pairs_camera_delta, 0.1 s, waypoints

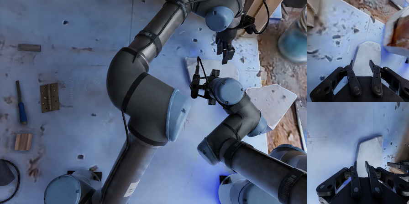R 233 -64 966, 6 -11 99, 9 -99 -12, 30. L 292 -190 1000, 8 60 79, 18 77 -61, 57. Camera 973, -1 -29 -96

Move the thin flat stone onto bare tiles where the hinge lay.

R: position x=+0 y=+1 z=+3 rotation rx=-0.1 ry=-0.2 rz=+0.1 grip=+1 | L: position x=-1 y=+0 z=+3 rotation rx=+0.4 ry=-0.1 rz=-0.7 grip=-23
